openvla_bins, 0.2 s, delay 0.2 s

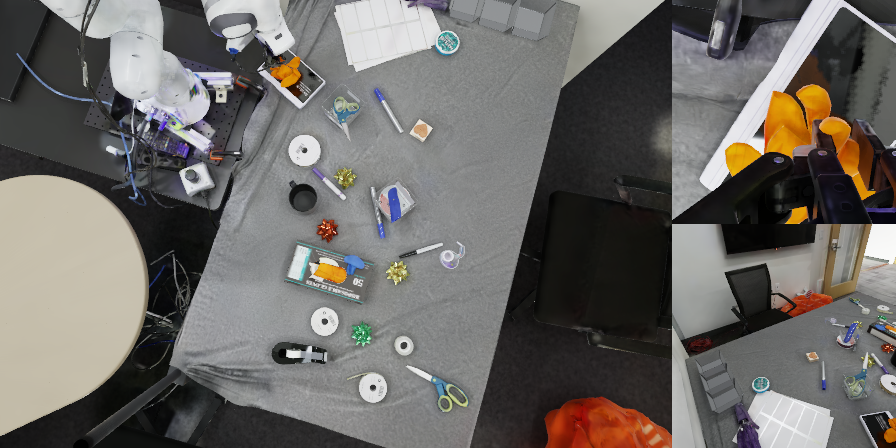R -177 -499 1286, 1 13 99, 19 -97 13, 19. Camera 1312, 0 -12 -99

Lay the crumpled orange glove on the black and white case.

128 129 133 128 128 128 0
